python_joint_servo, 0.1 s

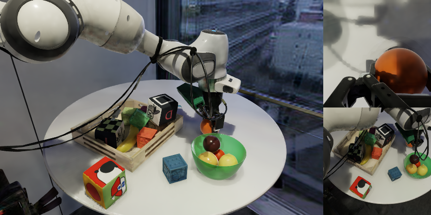R joints 1 63 -17 -58 19 125 12, 794 -122 31, 9 -1 -100, 46 89 3, 69. Camera 184 -486 492, 62 62 -48, 71 -70 0
arm.servo_j([0.023, 1.104, -0.302, -1.020, 0.326, 2.183, 0.212])
arm.gripper.move(0.069)

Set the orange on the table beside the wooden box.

arm.servo_j([0.022, 1.098, -0.301, -1.029, 0.327, 2.186, 0.209])
arm.gripper.move(0.088)
